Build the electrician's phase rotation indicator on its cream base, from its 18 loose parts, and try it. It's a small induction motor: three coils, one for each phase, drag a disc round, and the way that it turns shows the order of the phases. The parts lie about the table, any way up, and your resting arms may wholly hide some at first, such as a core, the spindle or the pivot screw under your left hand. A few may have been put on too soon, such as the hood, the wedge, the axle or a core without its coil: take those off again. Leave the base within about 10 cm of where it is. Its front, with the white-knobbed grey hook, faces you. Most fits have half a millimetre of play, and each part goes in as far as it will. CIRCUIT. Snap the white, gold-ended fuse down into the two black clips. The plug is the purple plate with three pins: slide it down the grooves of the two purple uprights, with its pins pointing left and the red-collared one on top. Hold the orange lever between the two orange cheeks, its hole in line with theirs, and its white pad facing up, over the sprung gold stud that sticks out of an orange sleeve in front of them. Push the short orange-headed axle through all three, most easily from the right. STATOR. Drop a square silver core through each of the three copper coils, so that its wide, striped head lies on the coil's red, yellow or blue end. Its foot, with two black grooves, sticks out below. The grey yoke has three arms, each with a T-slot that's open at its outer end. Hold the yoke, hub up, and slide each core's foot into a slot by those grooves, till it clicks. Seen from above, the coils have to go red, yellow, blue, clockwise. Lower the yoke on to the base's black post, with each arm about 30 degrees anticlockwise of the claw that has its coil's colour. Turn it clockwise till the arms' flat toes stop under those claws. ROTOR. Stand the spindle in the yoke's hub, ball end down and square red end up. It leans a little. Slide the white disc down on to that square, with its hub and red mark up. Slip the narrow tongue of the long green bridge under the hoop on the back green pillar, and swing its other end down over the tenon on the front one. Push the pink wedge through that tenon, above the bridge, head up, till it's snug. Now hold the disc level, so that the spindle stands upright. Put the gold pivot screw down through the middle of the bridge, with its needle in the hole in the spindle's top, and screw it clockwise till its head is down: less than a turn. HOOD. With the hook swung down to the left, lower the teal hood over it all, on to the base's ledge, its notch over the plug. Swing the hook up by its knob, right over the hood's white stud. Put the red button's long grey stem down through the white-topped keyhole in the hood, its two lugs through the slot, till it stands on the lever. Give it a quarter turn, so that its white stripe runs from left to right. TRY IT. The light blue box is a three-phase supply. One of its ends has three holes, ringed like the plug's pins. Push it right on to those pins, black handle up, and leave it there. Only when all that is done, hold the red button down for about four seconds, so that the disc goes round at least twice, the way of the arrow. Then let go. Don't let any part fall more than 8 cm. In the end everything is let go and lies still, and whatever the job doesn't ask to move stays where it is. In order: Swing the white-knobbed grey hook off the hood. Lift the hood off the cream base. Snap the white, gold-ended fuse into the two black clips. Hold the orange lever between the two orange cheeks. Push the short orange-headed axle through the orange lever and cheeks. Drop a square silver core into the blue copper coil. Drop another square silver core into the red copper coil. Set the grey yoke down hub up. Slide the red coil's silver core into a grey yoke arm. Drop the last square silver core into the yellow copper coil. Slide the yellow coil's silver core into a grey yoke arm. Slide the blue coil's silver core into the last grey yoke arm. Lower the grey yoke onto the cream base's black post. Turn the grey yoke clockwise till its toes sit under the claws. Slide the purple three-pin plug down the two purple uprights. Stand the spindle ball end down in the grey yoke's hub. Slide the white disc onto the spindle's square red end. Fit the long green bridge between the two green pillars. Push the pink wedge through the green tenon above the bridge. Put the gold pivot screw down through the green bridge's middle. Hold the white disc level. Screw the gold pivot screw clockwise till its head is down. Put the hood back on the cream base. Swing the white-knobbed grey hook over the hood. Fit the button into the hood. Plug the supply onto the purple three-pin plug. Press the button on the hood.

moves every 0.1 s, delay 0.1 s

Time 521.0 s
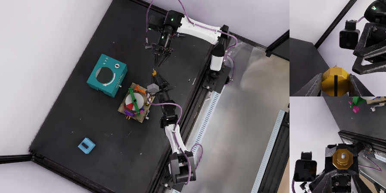C578 R518772342472549417558577526018 L515778335467496594575438523025

L485513487478498508490
L486509486476499509490
L488508487474501509490
L489511487472502509490
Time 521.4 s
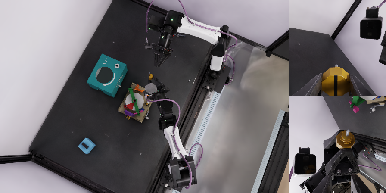C578 R518772342472549417558577526018 L510782332464511593578448536025

R501504497503498501500 L489515486471503509490
R500507495505496504500 L490518485470503508490
R500511493510493508500 L490518483469504507490
R499516492514490512500 L491516483469505506490
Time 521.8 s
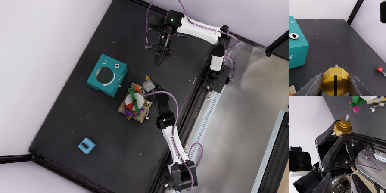C578 R518772342472549417557578527018 L506786330463531587581465547025

R498519489518487516500 L491517483469506505490
R498518490520486520500 L491521482468506504490
R498516491522485522500 L492529482466507502490
R498513493523485524500 L492532481465507501490
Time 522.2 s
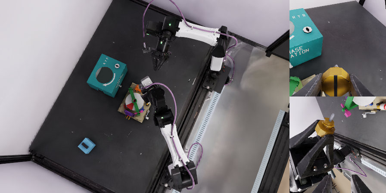C578 R518779339476557421544579543018 L502786327464552577585485550025

R497512493523485525500 L492531479465508500490
R496513494523485525500 L493528478466509499490
R495513495522485525500 L493526477467510498490
R494511496522485525500 L494526476467510496490
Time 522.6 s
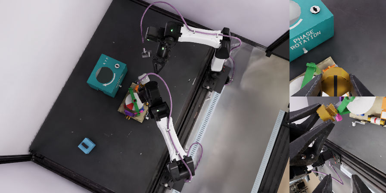C578 R518783336476564427525576559018 L499791325467569564588498548025

R493511496522485526500 L494526474467511495490
R493510496523485526500 L495526473467511493490
R493509496523485526500 L495526471467512492490
R491508497523485527500 L496525470468512490490
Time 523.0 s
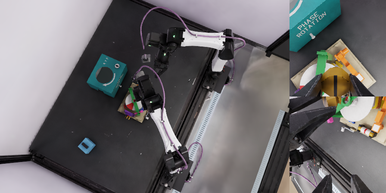C578 R518789334474572436500566575018 L494797322474586544592509538025

R490507497522486527500 L497524468468513489490
R490508498522486527500 L497524466469513487490
R489506497522486527500 L498523465470513486490
R488505497523486527500 L498523464471512485490
